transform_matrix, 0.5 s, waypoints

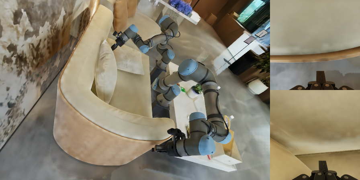R 690 178 579, 42 40 -82, 4 -91 -42, 0. L 244 937 643, 26 -16 -95, -95 -19 -23, 0. Camera 666 1246 1328, -25 -69 -68, -89 -10 44
right matrix: 0.907 0.035 0.420 0.690 -0.148 -0.906 0.396 0.178 0.394 -0.422 -0.817 0.579; gripper: 0.000
left matrix: 0.146 -0.955 0.259 0.244 -0.968 -0.192 -0.162 0.937 0.205 -0.227 -0.952 0.643; gripper: 0.000

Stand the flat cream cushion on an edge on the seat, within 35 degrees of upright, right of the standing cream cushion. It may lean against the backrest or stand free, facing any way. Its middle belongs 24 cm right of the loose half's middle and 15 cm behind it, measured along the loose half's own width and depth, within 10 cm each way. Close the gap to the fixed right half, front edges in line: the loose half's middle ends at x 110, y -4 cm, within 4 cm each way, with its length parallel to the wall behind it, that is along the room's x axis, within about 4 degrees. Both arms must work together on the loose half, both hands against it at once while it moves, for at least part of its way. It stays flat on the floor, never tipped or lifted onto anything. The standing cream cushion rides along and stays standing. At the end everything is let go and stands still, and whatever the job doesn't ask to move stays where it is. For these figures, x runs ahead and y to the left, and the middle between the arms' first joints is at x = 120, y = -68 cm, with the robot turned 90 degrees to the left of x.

right matrix: 0.907 0.034 0.420 0.694 -0.148 -0.907 0.395 0.179 0.394 -0.420 -0.817 0.578
left matrix: 0.146 -0.955 0.259 0.245 -0.968 -0.192 -0.163 0.934 0.206 -0.227 -0.952 0.642
